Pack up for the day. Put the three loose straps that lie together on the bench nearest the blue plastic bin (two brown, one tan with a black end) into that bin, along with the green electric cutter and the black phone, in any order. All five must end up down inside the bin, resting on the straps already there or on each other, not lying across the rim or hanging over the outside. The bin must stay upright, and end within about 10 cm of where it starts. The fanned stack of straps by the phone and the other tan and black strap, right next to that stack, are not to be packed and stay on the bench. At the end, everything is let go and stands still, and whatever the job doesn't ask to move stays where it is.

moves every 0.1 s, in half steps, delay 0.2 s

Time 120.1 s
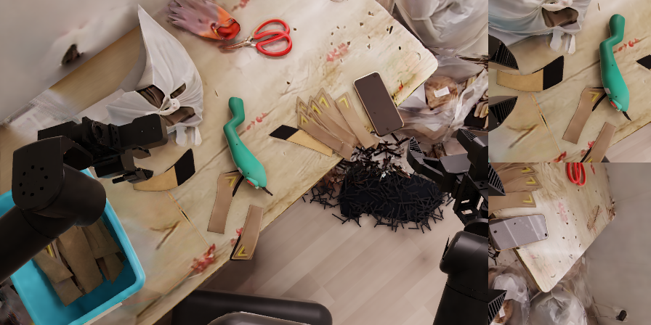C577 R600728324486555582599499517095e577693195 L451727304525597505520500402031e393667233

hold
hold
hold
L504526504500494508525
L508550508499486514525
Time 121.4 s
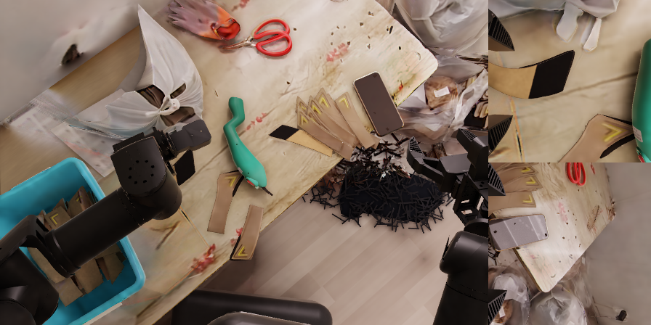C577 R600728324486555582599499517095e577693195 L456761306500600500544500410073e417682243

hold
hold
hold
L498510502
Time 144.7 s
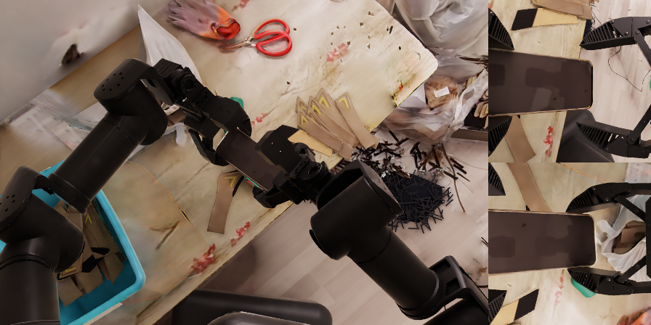C577 R517737302461587530561500579095e587687224 L499741315546582466441500419074e427673264

R611444481509528509500 L480484497
R624460498511540511500 L458470495502500498490
R630470500511544511500 L421452489506500496490
R634472502513544511500 L399442480506502496490
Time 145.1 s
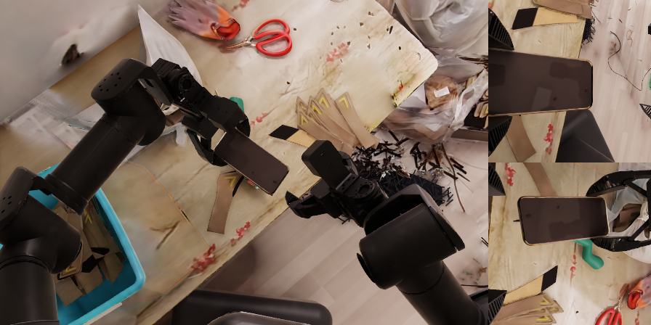C577 R537727299462583542574500567095e595687210 L495738315546582467441500419074e421671262

R632472502515542509500 L386444471504504496490
R632472500517542509500 L388450465504506496490
R606478500514534507500 L382462457504506498490e413450453
R582486497510526503500e483496455 L383470453502508500490e419444455
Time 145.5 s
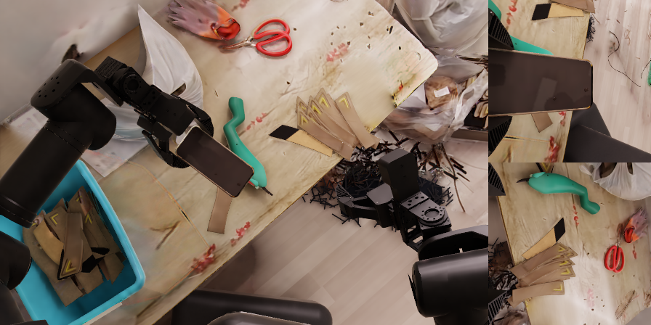C577 R564721300472574561591500542095e593687190 L473727310548582468440505420074e405666254

R538488500506514502500 L381482447500510502490
R514496499 L385488443500512500490
L383492439500512500490
R500496502 L381494439498512502490
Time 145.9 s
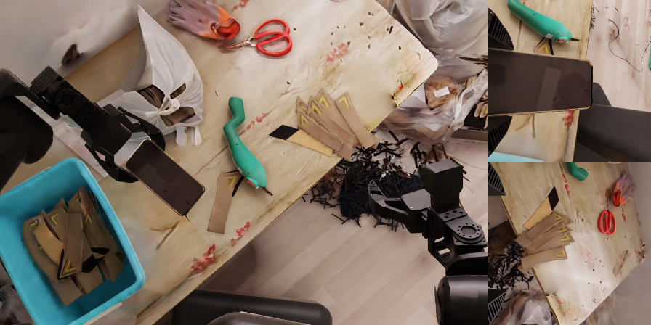C577 R574719300478571567595500531095e590687182 L450722300547582466434507425074e390656245

L381498439498512504490
L383500439498510502490
L384512437498508502490
L386524435498508504490
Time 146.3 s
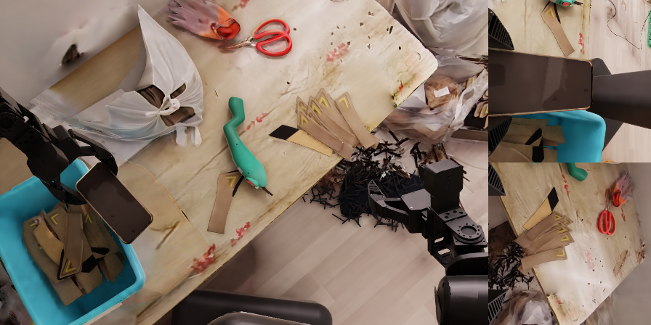C577 R574719300478571567595500531095e590687182 L427720287543582462427506431074e383648238

Re510496501 L410558436496504506490
Re512496501 L430586440494498506490
R506500500 L457598447492496504490
L470596460494494504490
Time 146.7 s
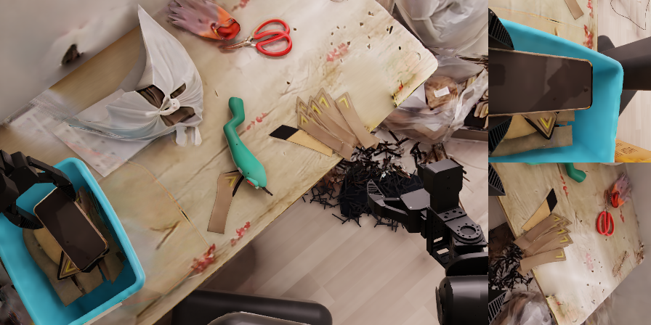C577 R574719300478571567595500531095e591687182 L408731276539583459425503434074e382647236

L487564479
L494532494
L498510504500500500514
L500504502500500500514
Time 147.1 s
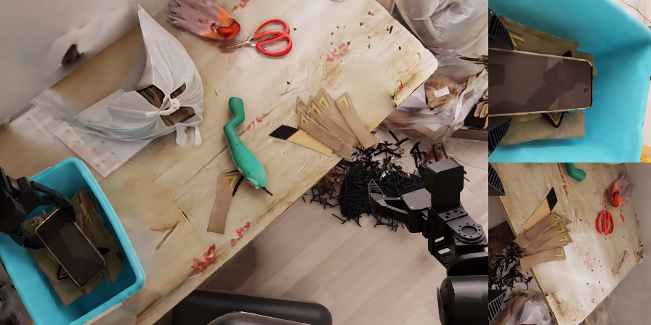C577 R574718300478571567595500531095e591686182 L404745270539582458427500432074e387656237

L498500500500500500512
L498500498500500502506
hold
L496500496
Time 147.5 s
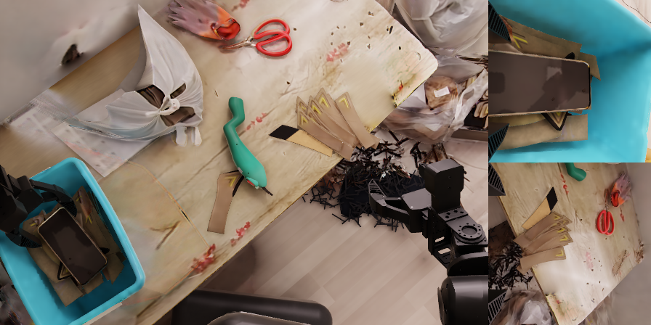C577 R574719300478571567595500531095e591686182 L405745271539582458427500432087e387657238

hold
hold
hold
hold
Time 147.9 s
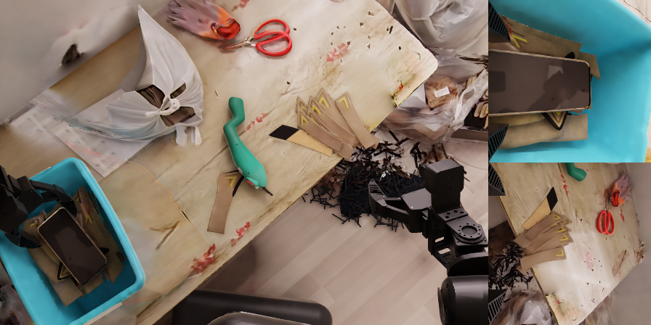C577 R574719300478571567595500531095e591686182 L404745271539582458427500432087e387656237

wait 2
L502474502
L504446504500502500500
L527420524504516504500
L554408541506526506500
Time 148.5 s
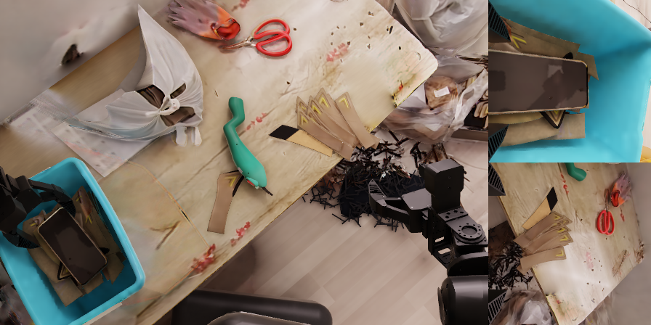C577 R574719300478571567595500531095e591686182 L404742271539582458427499432087e385654236

L584414561514528507500
L596432568517526509500
L610462565522522507500
L622484564526518506500
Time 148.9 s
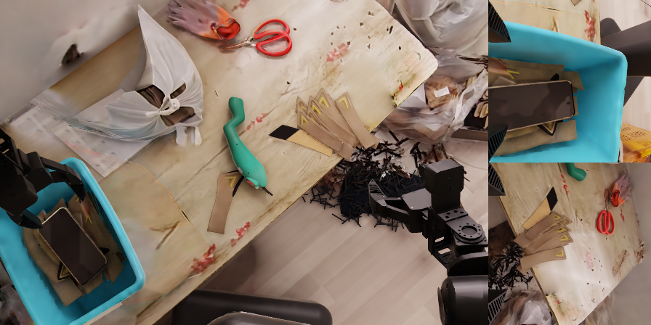C577 R574719300478571567595500531095e591686182 L417724281524587458416497445087e382647237

L625504558528514506500
L625512556528512506500
L625518552528512504500
L627522550528512504500
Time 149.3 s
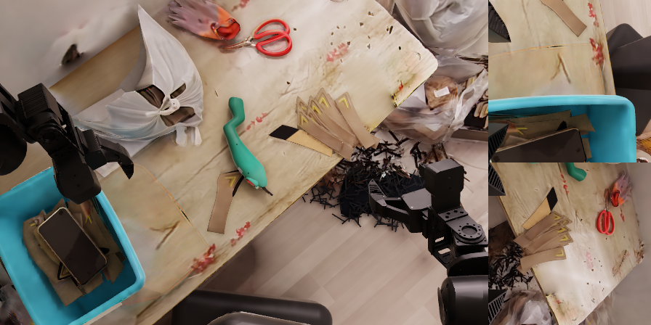C577 R574719300478571567595500531095e591686182 L441725294515595474411501454087e388653243

L625524550526512504495e559546546
L625526550526510504495e565542548
L621532551524506505495
L621538545522504505500
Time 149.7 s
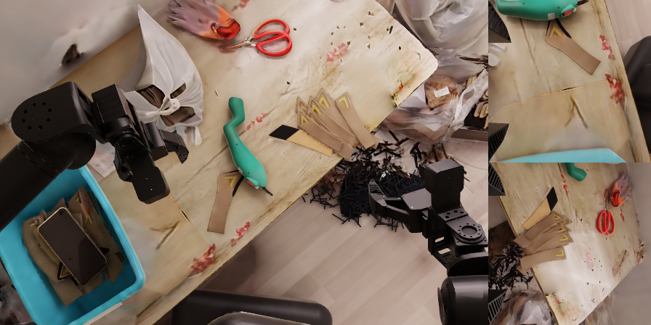C577 R574719300478571567595500531095e591686182 L462729303510599490409506460086e398663250

L613550545519496509500
L609560545515490513500
L604572540511486515500
L596576538509482517500
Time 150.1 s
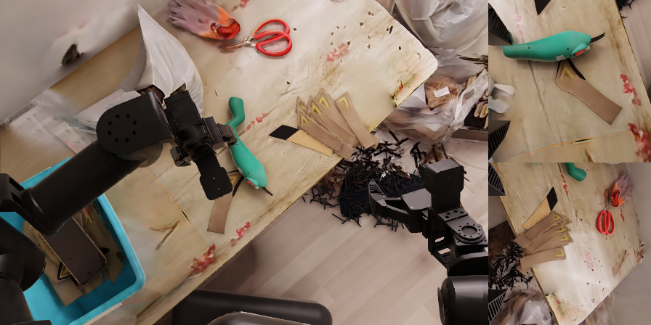C577 R574719300478571567595500531095e591686182 L488740315502600508409505459082e419673258

L557568521505488512500
L526554506502496506500
L500532504
L502510498
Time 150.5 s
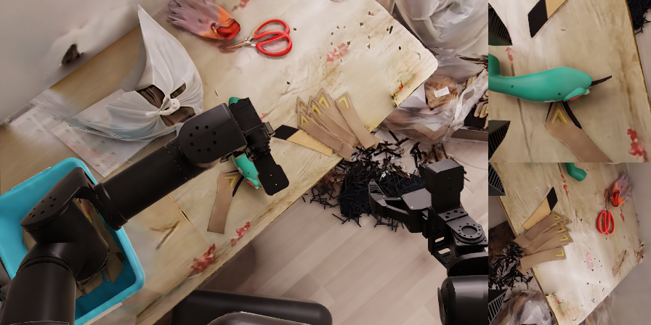C577 R574719300478571567595500531095e591686182 L501753321494599513413501452082e436678262

hold
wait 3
L500512500
L500524500
L498544498
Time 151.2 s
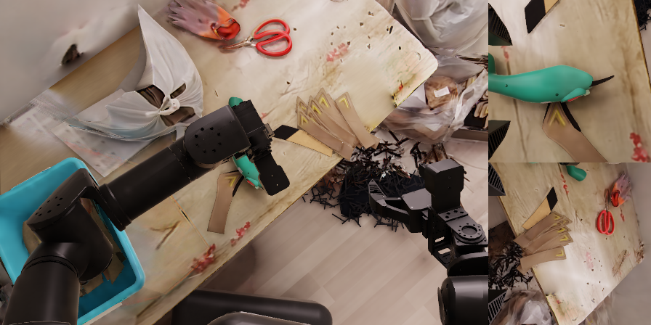C577 R574719300478571567595500531095e591686182 L501755321493599513413500451082e438678262

L498558496498502500500
L494560492
L494554494
L498536494
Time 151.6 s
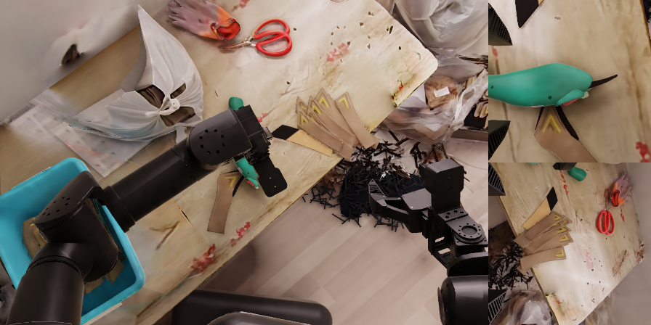C577 R574719300478571567595500531095e591686182 L500765321494599513412501452082e440679262

L500522494
L502508498500502500460
L502504498500502500460
L502502498500502500460
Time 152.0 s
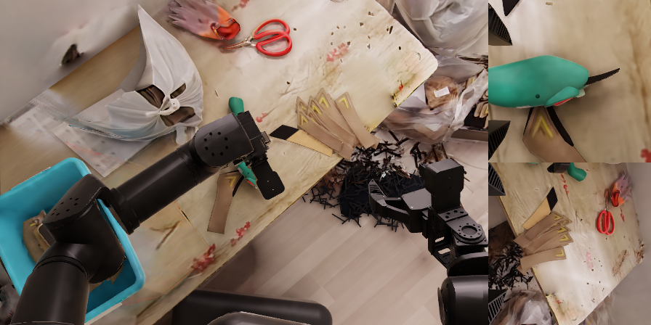C577 R574719300478571567595500531095e591686182 L500770321493599512412500452077e442679261

L500500498500502500473
L502500498500500500483
L502500498500500500483
L502500498500500500483
